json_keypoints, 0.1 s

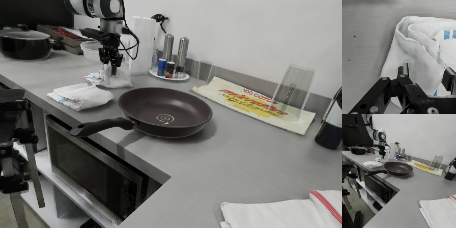R 484 424 56, -1 -1 -100, -46 89 -1, 48. Camera 302 -526 343, 43 79 -43, 90 -41 14
{"arm": {"points": [486.2, 425.6, 176.0, 499.9, 393.8, 56.3, 469.0, 454.0, 55.9]}}

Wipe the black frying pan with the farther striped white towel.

{"arm": {"points": [487.3, 425.9, 175.0, 492.8, 414.3, 55.0, 480.2, 437.9, 55.1]}}
